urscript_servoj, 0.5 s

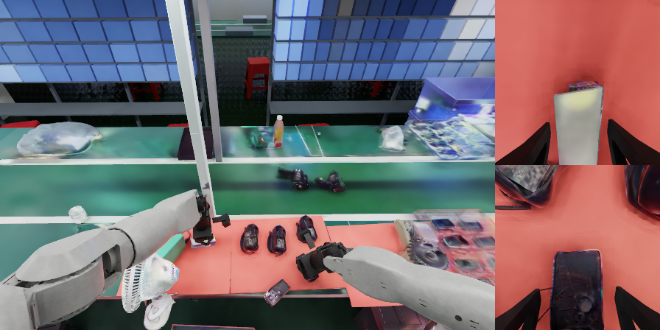R joints -44 -42 83 84 -80 -35 -22, 581 -144 42, 38 19 -91, 45 -89 0, 63. L joints 58 27 -90 -45 10 26 54, 687 229 30, 1 -5 -100, -98 -21 0, 47. Torso joints -238. Base. Camera 156 58 868, 76 1 -66, 1 -100 0
servoj([-0.7734, -0.7405, 1.4476, 1.4668, -1.3924, -0.6089, -0.3913]) # right
rq_move(76) # right
servoj([1.0164, 0.4781, -1.5730, -0.7864, 0.1713, 0.4544, 0.9390]) # left
rq_move(122) # left
set_torso([-0.238])
set_base([0.000, 0.000, 0.0000])

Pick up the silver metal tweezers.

servoj([-0.8177, -0.7950, 1.4671, 1.4954, -1.3582, -0.6782, -0.2819]) # right
rq_move(153) # right
servoj([1.0546, 0.5550, -1.5726, -0.9665, 0.1707, 0.5657, 0.9714]) # left
rq_move(155) # left
set_base([0.000, 0.000, -0.0006])
